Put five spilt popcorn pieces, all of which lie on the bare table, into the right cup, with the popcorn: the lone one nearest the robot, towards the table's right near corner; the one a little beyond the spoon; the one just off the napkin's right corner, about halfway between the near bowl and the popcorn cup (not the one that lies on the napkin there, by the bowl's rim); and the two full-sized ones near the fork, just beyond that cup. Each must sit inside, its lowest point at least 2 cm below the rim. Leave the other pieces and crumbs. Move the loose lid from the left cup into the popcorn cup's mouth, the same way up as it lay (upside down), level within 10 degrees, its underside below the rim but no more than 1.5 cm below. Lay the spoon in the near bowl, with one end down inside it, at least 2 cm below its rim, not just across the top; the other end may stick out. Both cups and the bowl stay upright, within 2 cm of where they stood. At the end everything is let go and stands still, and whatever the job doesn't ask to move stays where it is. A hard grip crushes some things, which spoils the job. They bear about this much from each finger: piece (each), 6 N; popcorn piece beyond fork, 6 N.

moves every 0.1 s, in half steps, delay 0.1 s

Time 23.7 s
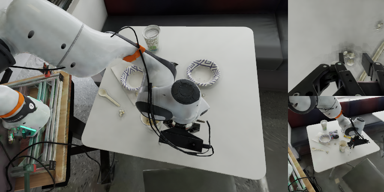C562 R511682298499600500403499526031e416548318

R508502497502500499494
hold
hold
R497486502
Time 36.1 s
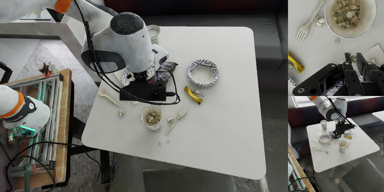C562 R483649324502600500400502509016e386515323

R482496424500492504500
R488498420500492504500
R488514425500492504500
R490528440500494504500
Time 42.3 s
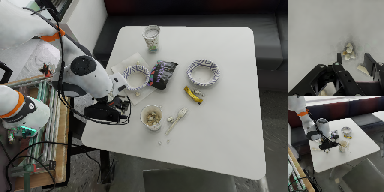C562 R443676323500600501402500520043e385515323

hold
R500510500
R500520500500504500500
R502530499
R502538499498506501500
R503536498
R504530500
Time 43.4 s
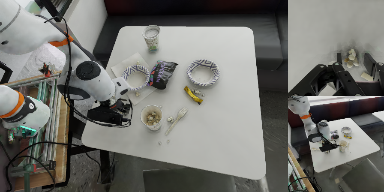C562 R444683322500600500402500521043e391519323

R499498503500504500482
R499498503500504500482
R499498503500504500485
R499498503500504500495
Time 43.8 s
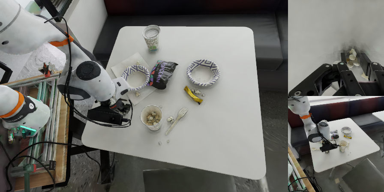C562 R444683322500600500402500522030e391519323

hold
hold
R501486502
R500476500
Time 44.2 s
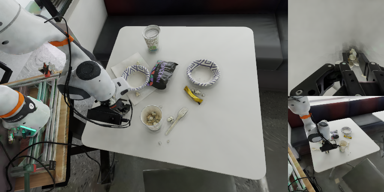C562 R444683323500600500403500523025e391519323

R512444497
R523412492
R540380484
R551356480
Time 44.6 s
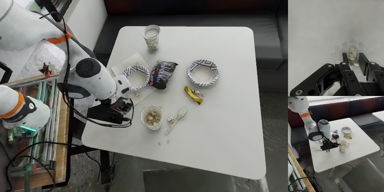C562 R447677322501600500403501524025e387516323

R561348473
R563350469
R576370464
R589392458499496506500
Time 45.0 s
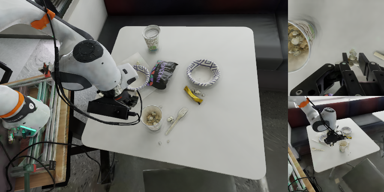C562 R459657319502600501403502524025e376510320

R592432454497496507500
R592466451497496507500
R575494455495494508500
R570520458495494508500
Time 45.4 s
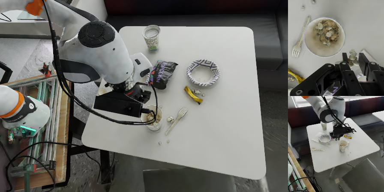C562 R473643315503600502403503526025e375510319

R567532460495492508500
R549550469497492507500
R532558475498494508500
R515560483500494507500
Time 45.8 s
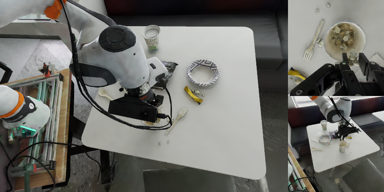C562 R481647312502600500403502526025e383514320

R510548486500494504500
R510540489501494502500
R508534490500494500500
R506530491500494500500
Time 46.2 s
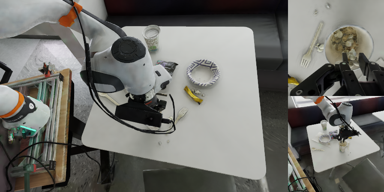C562 R482654311500600500403500526025e389517320

R506528491500494500500
R505526492500494500500
R506520491500494500500
R506520491500494500500
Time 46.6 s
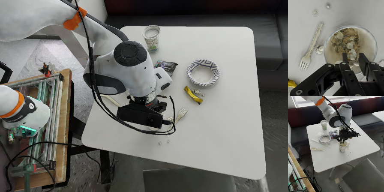C562 R482657311500600500403500526025e390518320

R506522491500494500500
R505518492502494499500
R505516492503494501500
R504512491501494502500
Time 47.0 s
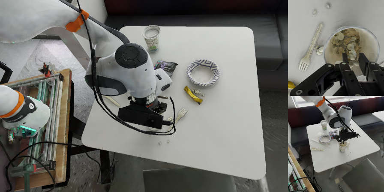C562 R482659311500600500403500525025e392519320

R504508491500494500500
R504506491500494500500
R504506491500494500500
R504506491
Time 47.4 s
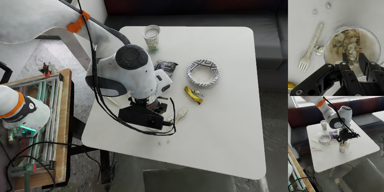C562 R483659310500600500403500525025e392519320

R503506493
R502504499
hold
hold
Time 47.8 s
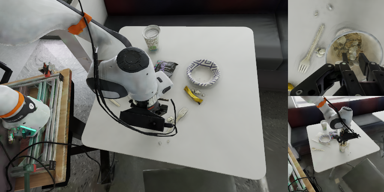C562 R483660309500600500403500523025e393520320

hold
hold
hold
hold
R499498498500500500506
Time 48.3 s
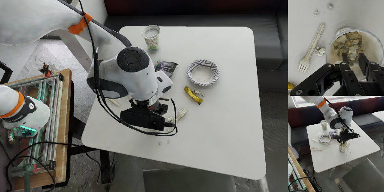C562 R483660310500600500403500523025e393520320

R499498498500500500506
hold
hold
R499484498500504500500
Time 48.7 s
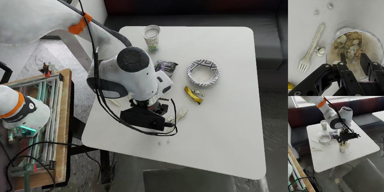C562 R483660310500600500403500523031e393520320

R499472498500508500500
R502440499498524501500
R504412500497540502500
R517416501491566508505
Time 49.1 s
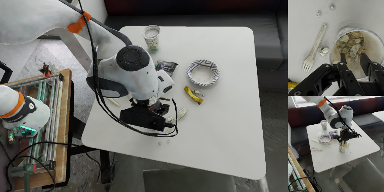C562 R485657309501600500404501528031e392519320

R532428501484584512505
R545458500478600518505
R559482496474608523500
R570502491476612529500
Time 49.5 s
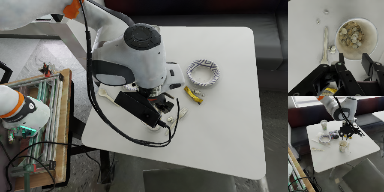C562 R490646310496600498423498564036e391519322

R580514485475614532500
R586522486479614534500
R588526489482616535500
R572552495488608534500
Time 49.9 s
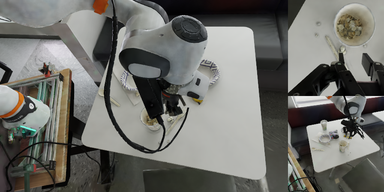C562 R499645310480598498471496596036e403530324

R559578496491600531500
R533604496493580526500
R512618497493562523500
R494612502492544517500
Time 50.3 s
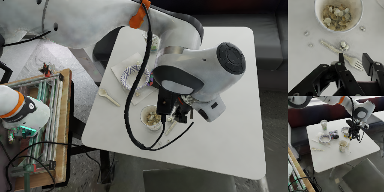C562 R506656310469595510518495598036e416547322

R485598510494530513500
R483574511494520509500
R486558511493514504500
R488540507495510503500
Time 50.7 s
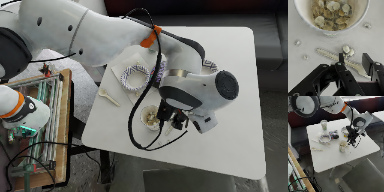C562 R503671311465593514530497595036e420557322

R487528506495508503500
R489516502495508503500
R491508501494508502500
R493504500494508502500
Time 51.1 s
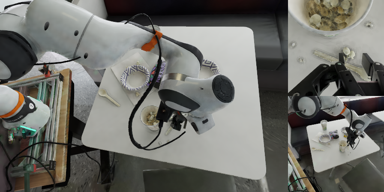C562 R503675311465593514531497595036e421559322

R491504501494508502500
R491502501495508503500
R489502502495508503500
R492500503495506503500
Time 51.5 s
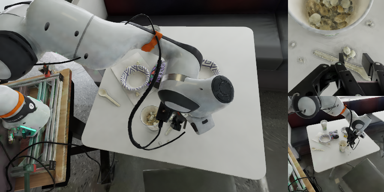C562 R503675311465593514532498595036e421559322

R494500502
R496498500
R497498499
R498496497
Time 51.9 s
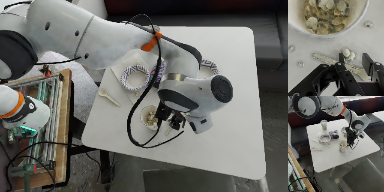C562 R502676312465592514535499594036e421559322

R497496495
R497496495
R497496495
R498496497
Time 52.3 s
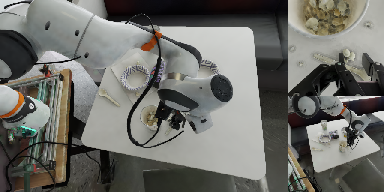C562 R502676312464592514535499594036e421559322

hold
hold
hold
hold
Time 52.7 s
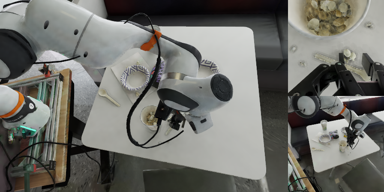C562 R502675312464593513534500594036e421558322

hold
R497512502
R495522503
R490532504
R489540505500498500500
R492536505
R494532506
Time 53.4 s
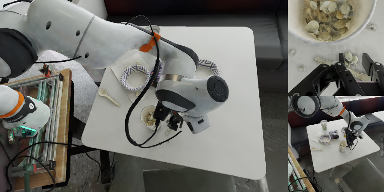C562 R500679312464593512535501594036e420558323

R500522504
R504518502
R506514501
R507512500
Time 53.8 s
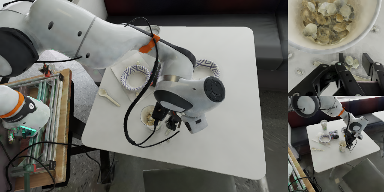C562 R499680312464593512534501594036e420558324

R508512502502498499488
R508512502502498499488
R506512501502498499490
R506510501
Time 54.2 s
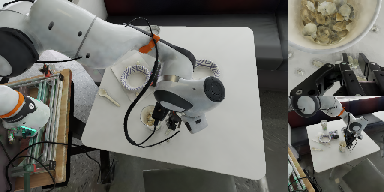C562 R499681312464593512534501594024e420558324

R507506500
R507504500
R511492498
R512480497
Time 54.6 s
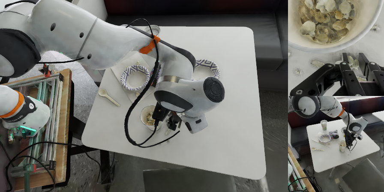C562 R499682313464593512534501594024e421559324

R517450494
R518422491
R509388492501498497500
R496360490500498496500
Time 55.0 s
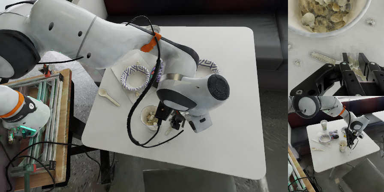C562 R503678312467594512533500594024e420558323

R482340495498496494500
R467332497496496493500
R443348496495494489500
R422368497492492484500
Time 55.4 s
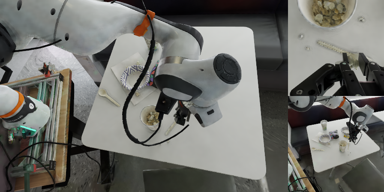C562 R507658310473596510532499595024e416548323

R399412493491492478500
R381448492491490470500
R371476491492490469500
R365490493494490471500
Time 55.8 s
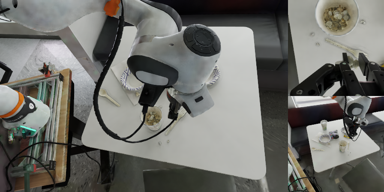C562 R502645308486599503528501596024e404531325

R379514496497492476500
R396534500498494482500
R420528501501496490500
R443534503
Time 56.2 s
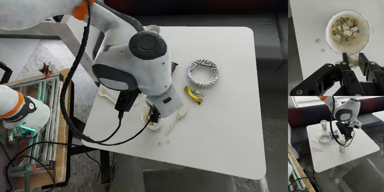C562 R490649306498600500524501597024e393520325

R463532505
R474532507
R479528508
R483530506
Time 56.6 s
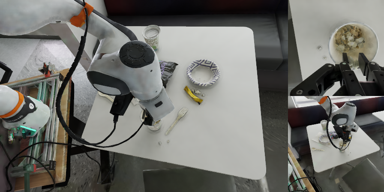C562 R486654306499600499523501597024e392520325

R484528505
R486526504
R488522503
R488520503
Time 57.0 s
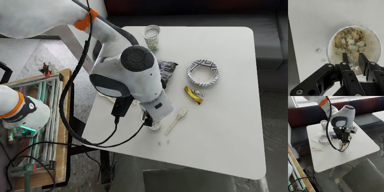C562 R486658307499600499523501597024e394521326

R488518503
R488516503
R488512503
R489506502
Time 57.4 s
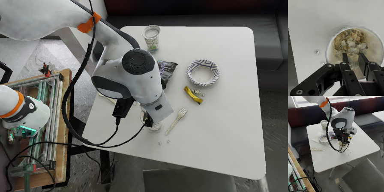C562 R486661307499600499523501597024e395522326

R489502502
R489500502
R489500502
R489500502
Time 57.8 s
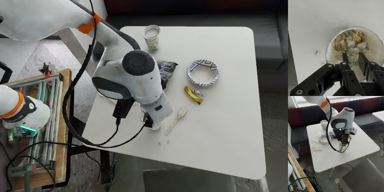C562 R486661307499600499523501597024e396523326

R489500502
R489498502
R492496503
R495494503
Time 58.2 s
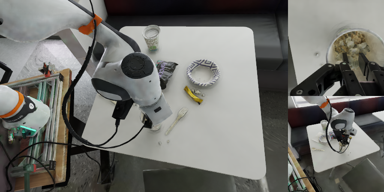C562 R485662307499600500523500597024e396523326

R495494503
R497492502
R497494502
R498496501
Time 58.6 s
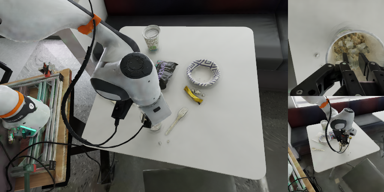C562 R485662307500600500524500597024e395522326

hold
hold
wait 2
R502500499498500501506
R502500499498500501506
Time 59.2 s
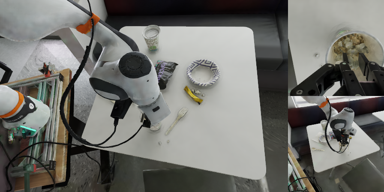C562 R484661307500600501524499597025e395522326

R502500499498500501505
hold
R502484499
R502470499
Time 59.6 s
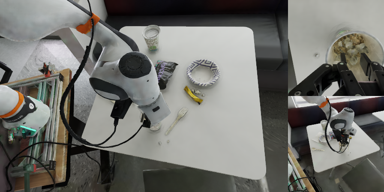C562 R484661307500600501524499597030e394522326

R500430504
R498396511
R496392550499504503500
R496402588499508503500
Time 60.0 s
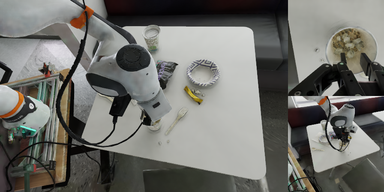C562 R486653308501600501522499598030e391519325

R496438635498512504500
R495470664496516505500
R496494680496518505500
R499504685496518505500
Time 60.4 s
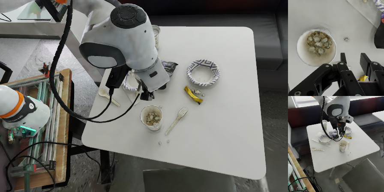C562 R486643328502600502526497597030e384515328

R504506679493518504500
R511506675493518504500
R516508675493520504500
R518512675493520504500
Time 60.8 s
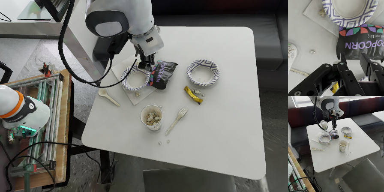C562 R485642358502600503532496595030e383516336

R521514676492520505500
R522516678492518505500
R524516676490518504500
R526518675490518504500
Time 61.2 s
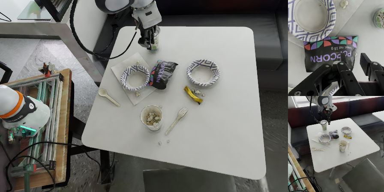C562 R485641387501600504539496592030e386521345

R526518661490518504500
R526520649489516502500
R526522628489516502500
R525524614491514501500
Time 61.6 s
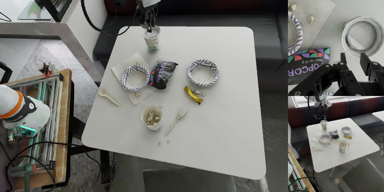C562 R486641409500600504544497590030e389527354

R522528590491512501500
R520534573491510501500
R515536547491508501500
R514538529492508503500
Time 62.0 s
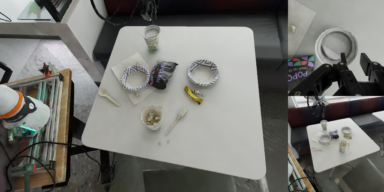C562 R487643425500600503548497588030e392536361

R510530515492506503500
R507522507494506502500
R503516505494506502500
R502512503494506502500
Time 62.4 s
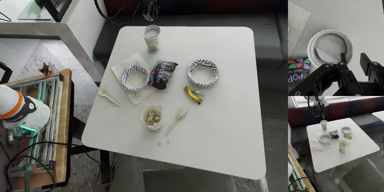C562 R489646428500600502549498587030e394540363

R501512502494504502500
R501514502494504502500
R501514502494504502500
R503512501
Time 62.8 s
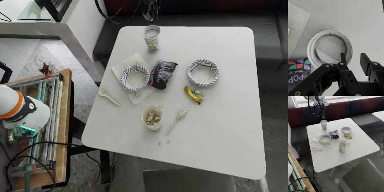C562 R488646428500600502550499587030e394540364

R503506501
hold
hold
R499496498
